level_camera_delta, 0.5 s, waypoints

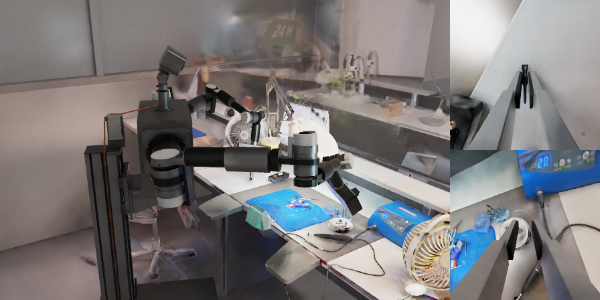R 470 755 1420, 46 79 40, 35 25 -90, 16. L 127 834 1897, -8 98 -18, -92 0 40, 7. Base. Camera 861, 0 34 94, 100 0 0

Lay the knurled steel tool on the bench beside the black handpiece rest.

R500500500500500500501 L499512500500500500493
